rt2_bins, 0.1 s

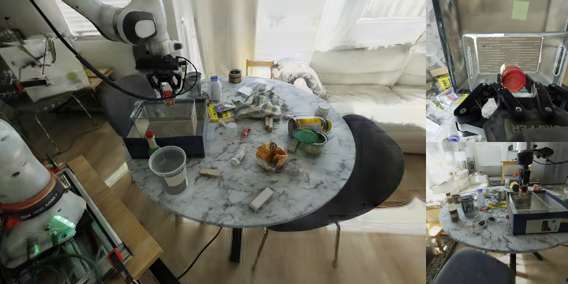R 523 79 181, -2 2 -100, -63 78 3, 45. Camera 125 -572 576, 52 52 -68, 67 -74 -6

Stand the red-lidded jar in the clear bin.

0 128 128 118 128 128 128 237
